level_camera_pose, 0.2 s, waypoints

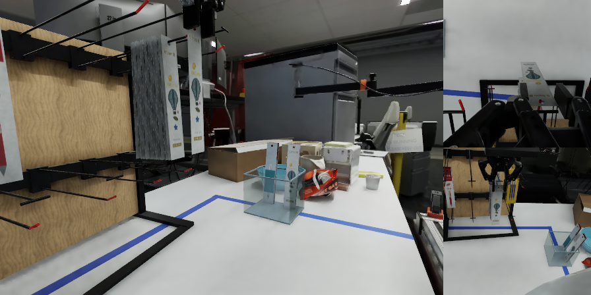R -27 -128 326, 0 100 -1, -47 -1 -88, 33. Camera 267, 0 13 99, 100 2 0
R493468331500600499453499412033

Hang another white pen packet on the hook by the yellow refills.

R493468332500600500454500411001
